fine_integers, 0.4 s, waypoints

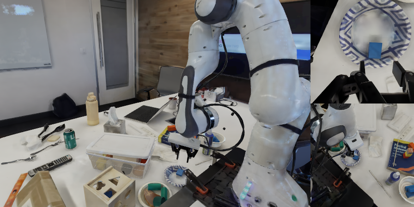R 333 -36 113, 4 -3 -100, 90 43 3, 47. Camera -93 563 667, 69 -64 -35, -67 -74 4
33336,-3583,11275,16535,26114,18,4675

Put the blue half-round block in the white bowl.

33311,-2609,7557,17132,25823,-179,4652
